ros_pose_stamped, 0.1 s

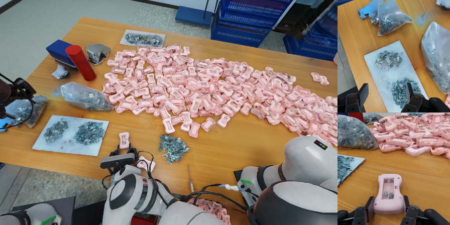R 259 139 17, 86 2 -50, 3 -100 1, 52. L 358 419 279, 17 20 -97, 76 -64 0, 67. Camera 64 4 710, 46 -15 -88, -16 -98 9
right_pose: {position: {x: 0.2587, y: 0.1388, z: 0.0167}, orientation: {x: -0.867, y: -0.014, z: -0.499, w: 0.005}}
right_gripper: {position: 0.0516}
left_pose: {position: {x: 0.3583, y: 0.4186, z: 0.2793}, orientation: {x: -0.899, y: -0.418, z: -0.118, w: 0.054}}
left_gripper: {position: 0.0668}

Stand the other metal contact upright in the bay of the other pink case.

right_pose: {position: {x: 0.2591, y: 0.1397, z: 0.0179}, orientation: {x: -0.865, y: -0.014, z: -0.502, w: 0.004}}
right_gripper: {position: 0.0117}
left_pose: {position: {x: 0.3583, y: 0.4184, z: 0.2793}, orientation: {x: -0.899, y: -0.418, z: -0.118, w: 0.054}}
left_gripper: {position: 0.0663}
